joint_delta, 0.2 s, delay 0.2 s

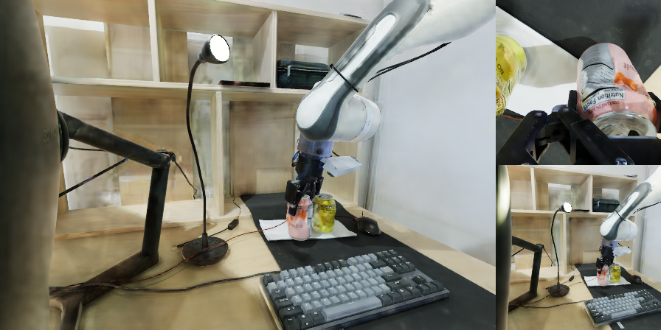R joints -8 35 20 -105 -10 147 -18, 678 142 111, 15 12 -98, -54 84 1, 67. Camera 123 383 339, 97 -16 -16, -16 -99 0

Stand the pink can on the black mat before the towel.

R486439500355498594510499
